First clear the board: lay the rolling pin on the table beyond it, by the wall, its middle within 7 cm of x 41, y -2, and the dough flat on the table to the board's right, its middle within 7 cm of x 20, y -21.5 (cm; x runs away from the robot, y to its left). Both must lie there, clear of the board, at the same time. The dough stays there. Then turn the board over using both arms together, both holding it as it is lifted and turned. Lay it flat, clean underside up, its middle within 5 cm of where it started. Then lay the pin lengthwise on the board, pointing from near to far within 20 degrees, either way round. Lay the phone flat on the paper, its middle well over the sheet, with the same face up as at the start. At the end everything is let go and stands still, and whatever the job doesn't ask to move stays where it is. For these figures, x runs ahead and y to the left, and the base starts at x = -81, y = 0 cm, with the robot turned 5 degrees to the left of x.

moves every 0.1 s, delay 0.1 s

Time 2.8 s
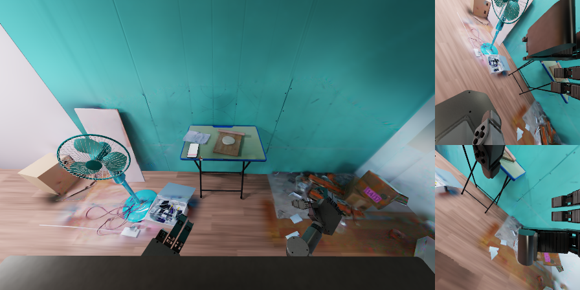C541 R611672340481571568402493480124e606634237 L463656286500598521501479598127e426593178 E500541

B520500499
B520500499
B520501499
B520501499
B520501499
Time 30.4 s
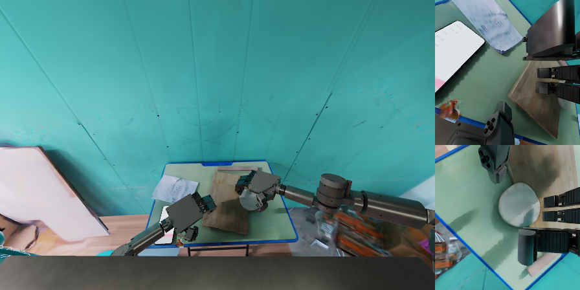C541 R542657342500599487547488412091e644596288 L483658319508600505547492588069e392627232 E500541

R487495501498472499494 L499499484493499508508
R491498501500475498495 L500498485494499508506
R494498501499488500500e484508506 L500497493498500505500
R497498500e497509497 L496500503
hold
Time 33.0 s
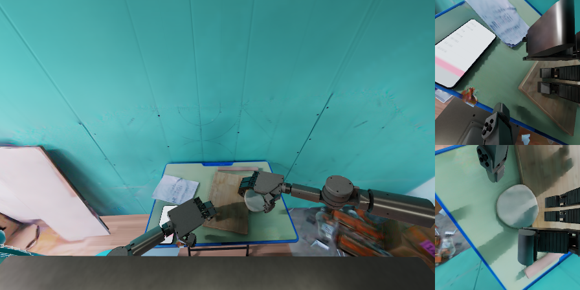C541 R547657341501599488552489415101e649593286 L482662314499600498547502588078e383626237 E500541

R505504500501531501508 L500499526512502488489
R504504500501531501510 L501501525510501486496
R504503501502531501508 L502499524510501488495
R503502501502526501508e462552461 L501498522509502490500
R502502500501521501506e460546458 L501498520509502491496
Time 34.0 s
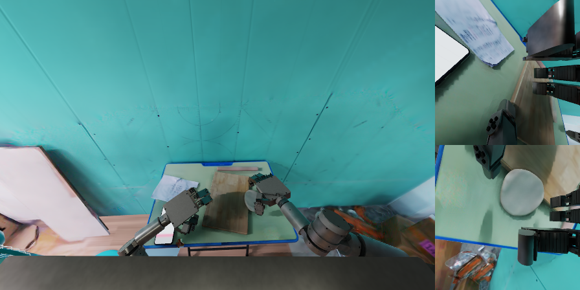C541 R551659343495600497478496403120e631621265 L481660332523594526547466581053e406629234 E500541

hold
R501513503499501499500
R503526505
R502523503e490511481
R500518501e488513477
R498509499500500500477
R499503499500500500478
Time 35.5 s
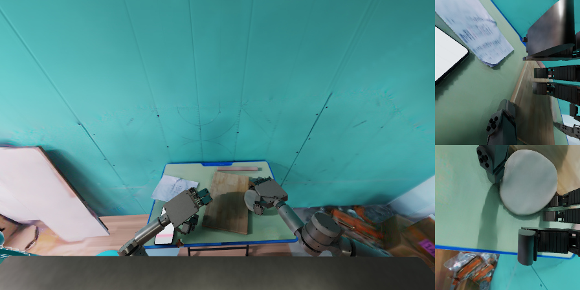C541 R552668345496600497477496403101e628625259 L481660332523594526547466581053e406629234 E500541

hold
Re496503494
Re496503494
hold
hold
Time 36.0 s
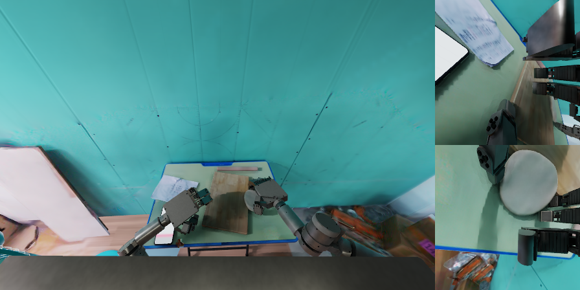C541 R552668345495600498477497403095e627625257 L481660332523594526547466581053e406629234 E500541

hold
hold
hold
hold
R501495500
R502489501
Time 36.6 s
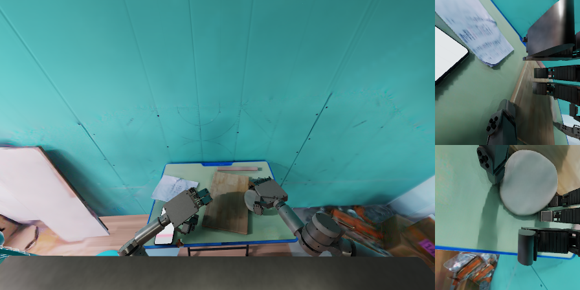C541 R552668345496600497477496403095e627625257 L481660332523594526547466581053e406629234 E500541

R513491500
R525495499e518495489
R530498499e521493486
R530500498
R526504499
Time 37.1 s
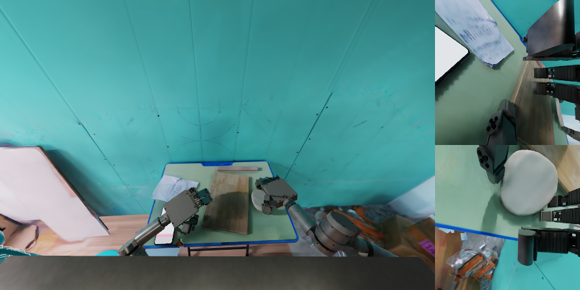C541 R561665344496600497477496403095e634623254 L481660332523594526547466581053e406629234 E500541

R520508499
R511509500
R503509500
R500505500500500500521
R500501500500500500521
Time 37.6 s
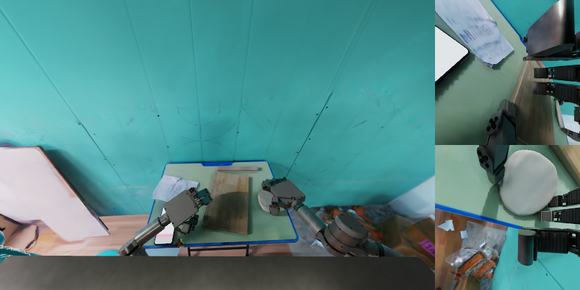C541 R570668344496600497477496403095e640620251 L482660332523594526547466581053e406629234 E500541

R500500500500500500507
hold
hold
hold
R500499500500500500523
R500498500500500500523
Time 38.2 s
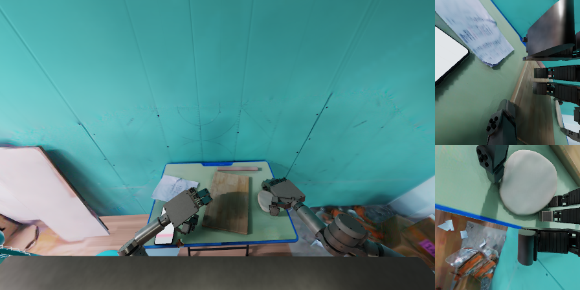C541 R569668344496600497477496403104e640620251 L481660332523594526547466581053e406629234 E500541

R500499500500500500511
hold
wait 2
R500488500 L500500500
R500478500 L501499501
R490476493501489502491
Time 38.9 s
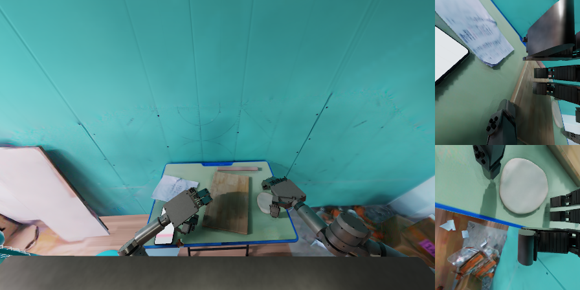C541 R570665344496600497477496403120e641619252 L482660332523594526547466581053e406629234 E500541

R480478487501478503491 L501499501
R473489481503472503483 L502499501
R469498478505470504485
R468501476508475505487 L501500501
R467502475510480506486 L501500501
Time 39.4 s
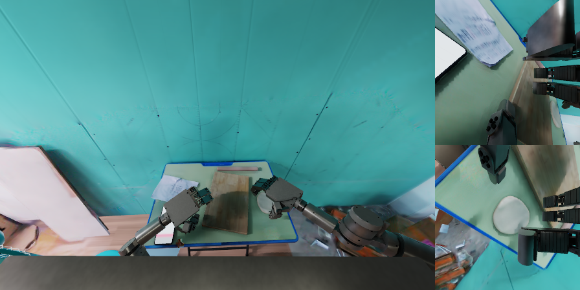C541 R556657335489599500520503402087e648612254 L482659332524594526547466581053e406629235 E500541

R467502476514487505487 L501499501
R464502473516492505486 L501499501500499499500
R470501479514498505490 L502499501
R475501481512500504492e432511454 L502499500
R486500490507501503500e462504477
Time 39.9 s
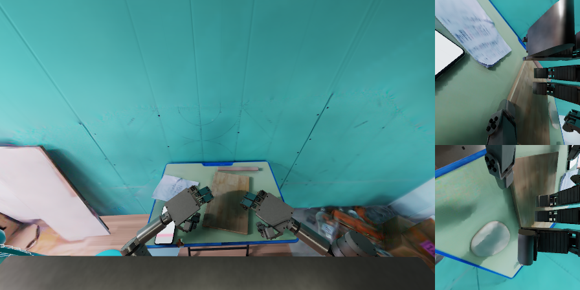C541 R540657323480595525536531412055e622627226 L483658333525593526546465582053e407629235 E500541

R495499497
hold
hold
hold
hold
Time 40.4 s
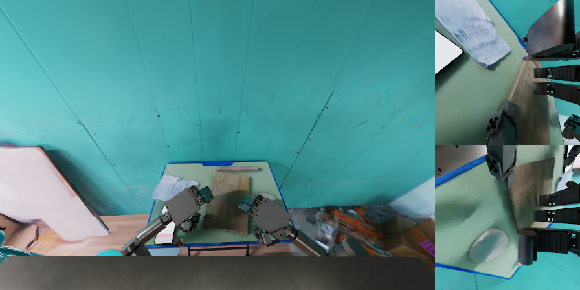C541 R537658321478594527535534413052e613627221 L483658333525593526546465582053e407629235 E500541

hold
R498508502 L500508499
R496515503499499499500 L500516498501501501500
R494515502 L502516498
R494515502 L505515499
R494509501 L506509499
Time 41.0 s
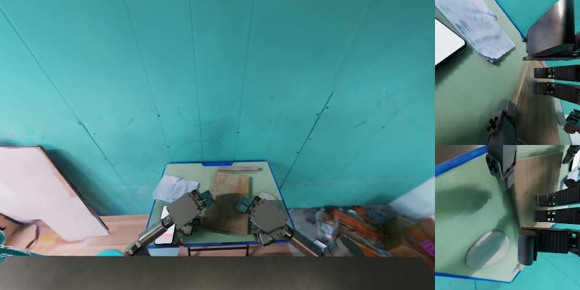C541 R536664322479594527536533413052e611628222 L484665332523594526547465581053e409629236 E500541

R494503501 L506503499
R496501501 L505501500
R497500501 L504499500
R497500501 L502500499
R498500501 L502500499
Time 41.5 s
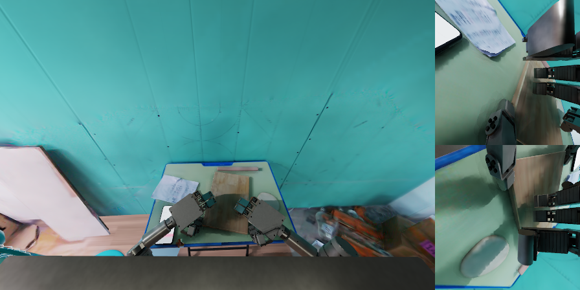C541 R534665323479594527536533413052e608629223 L486666332524593527547465581054e411629237 E500541

R498500495 L501500495
R498500490 L499500490
R497500483 L497501483
R495500478 L496501478
R495500476 L496501476
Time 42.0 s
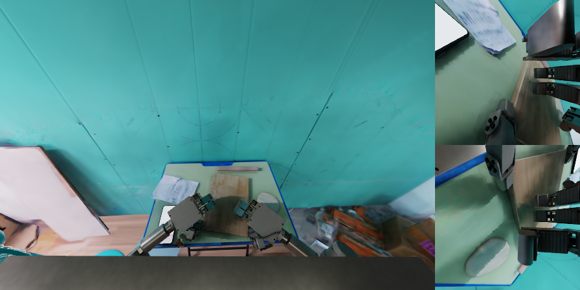C541 R533665319480594529535534413053e607628219 L485666327524593527546464581053e410628233 E500541

R495500476 L496501476
R495501476 L496501476
R495500477 L497501476
R495500476 L497501476
R495500476 L496500476
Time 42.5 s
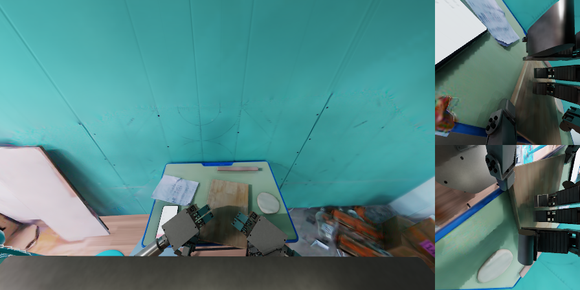C541 R531665306480594528535534413052e605624208 L483666315524593527546465581052e407627221 E500541

R495500476 L496501476
R496500477 L496501476
R496500482 L497501481
R497500487 L498501486
R501500493 L497500493
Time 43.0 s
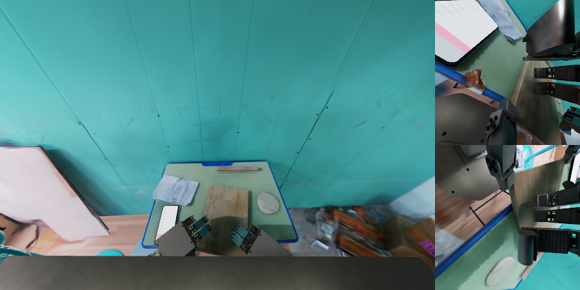C541 R529665296480594528536534413051e603620200 L481666305524593527546465581052e405625213 E500541

R504500497 L495500499
R504498500500500500510 L497499501499506500511
R504497502500500500510 L499498502499512500511
R502498501500500500505 L499498502501508501505
L500498502
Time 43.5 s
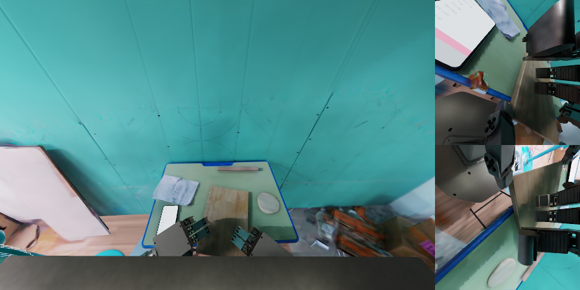C541 R530665294479594527536533413060e604619198 L480665303527593523554465577062e399626216 E500541

hold
hold
hold
R505496500 L495496500
R509492500 L491493500
R509486500 L491486500
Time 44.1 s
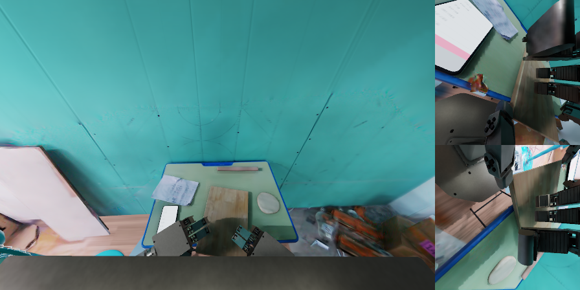C541 R531663294479594527536533413060e605618198 L479664303527594523556465575062e397626216 E500541

R508480499 L491479500
R505488499 L495488500
R502498500
hold
hold
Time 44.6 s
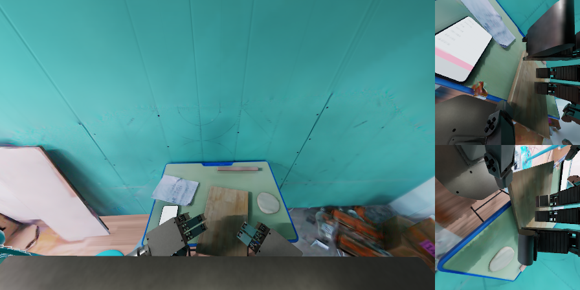C541 R534657294479594528535534413060e610617196 L477658303527593524555465575062e394625214 E500541

hold
R495510507501500501492 L507509506500505499492
R489520514501500501492 L514518512500511499492
R490519510 L511518509500507500500
R493515503 L507514503
R494509501 L507508498
R494503502 L506503498
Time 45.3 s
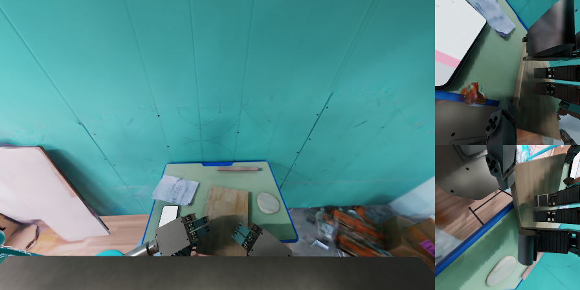C541 R530666297479594527536534413052e604620201 L481667305529594520562466571053e395628225 E500541

R495501501 L505501499
R497500501 L504501500
R497500501 L503500500
R497500501 L503500499
R498500497 L501500496
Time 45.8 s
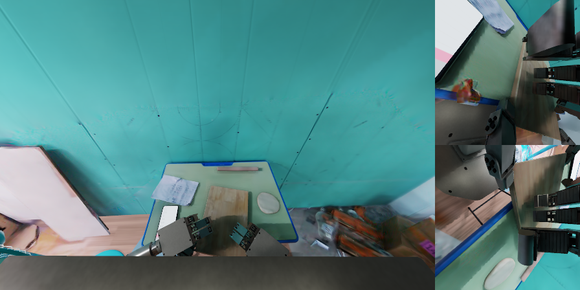C541 R528666298479594528535534413054e602621202 L483667306529593521562465570054e397628225 E500541

R498500494 L500500494
R498500490 L499501490
R497500487 L498500487
R497500489 L499501489
R498499493 L500501491
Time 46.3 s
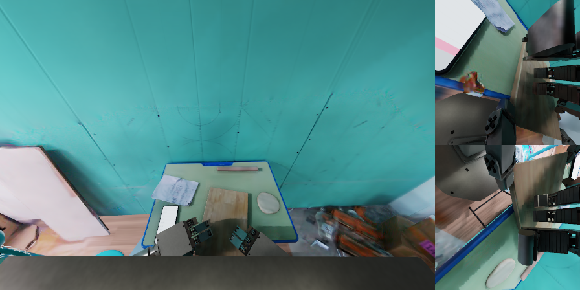C541 R528666294480594529535535413053e601619199 L482667302528593521562465571053e396627222 E500541

R502500496 L497500496
R505500497 L494500499
R504498499500500500509 L495498501500500499510
R504497502500500500509 L496497503500500500510
R502498501 L498498502
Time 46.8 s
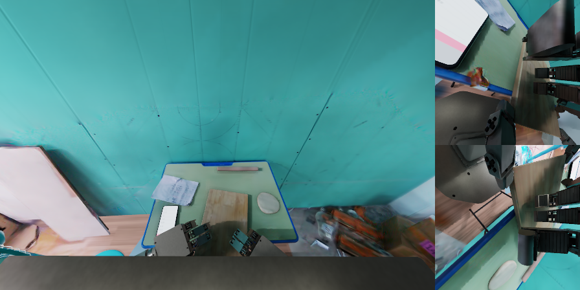C541 R528666292479594528535534413058e602618198 L481666300529593520562465570060e395627221 E500541

hold
hold
hold
R501503505505505502527 L500503503504495496517
R501506508510510503527 L500506506508491493517
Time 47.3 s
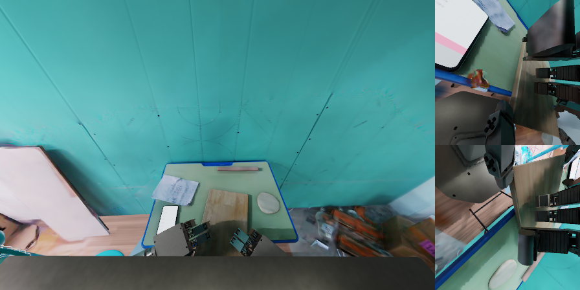C541 R529666293479593530534536413068e600618198 L480666301530593522561464570067e396627221 E500541

R499510505510513504508 L501511502508488493505
R498514500510515504500 L502515498508485493500
R490507501507517504493 L510509496506483495494
R482500503504518503493 L519501495504482496494
R485496501501514502479 L516496495500486498486
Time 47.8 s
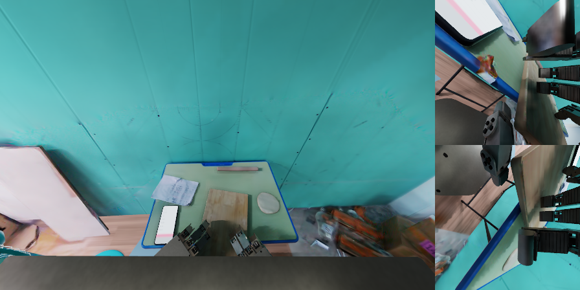C541 R527671294487585551509552415078e580615199 L483671301529585545537447577071e411626218 E500541

R490493498498510502480 L511491495497490499483
R495483498497505502491 L505483497497495499496
R498476499496500502487e508488477 L502476498496500499490
R501469500497498502494e518490474 L501468501496501499500
R501465501497498503500 L501464503496501499493
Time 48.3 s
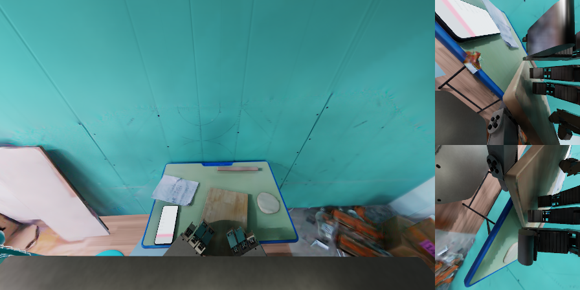C541 R523662295490586549497549413043e573609195 L486661301526586544525450583043e419621209 E500541

R501461507498494504496 L501461507497505497487
R502460511499490505500 L503459511498509495500
R502459515500486509496 L505459516497512492500
R503457521501484513500e561535527 L506459521496515488496
R503459525501486514496e550534537 L505459525496512485490
